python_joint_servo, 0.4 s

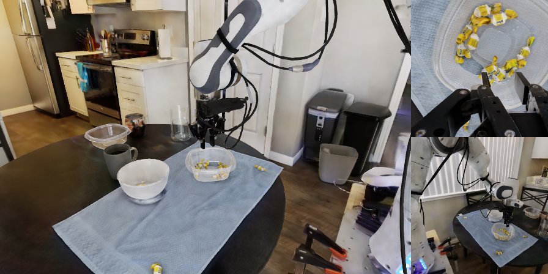R joints -2 23 -6 -117 4 141 14, 592 -85 109, 1 0 -100, 40 92 1, 34. Camera 130 571 502, 53 -74 -41, -82 -58 -1
arm.servo_j([-0.032, 0.409, -0.113, -2.048, 0.063, 2.454, 0.240])
arm.gripper.move(0.034)

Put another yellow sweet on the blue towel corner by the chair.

arm.servo_j([-0.026, 0.424, -0.121, -2.031, 0.070, 2.438, 0.228])
arm.gripper.move(0.033)
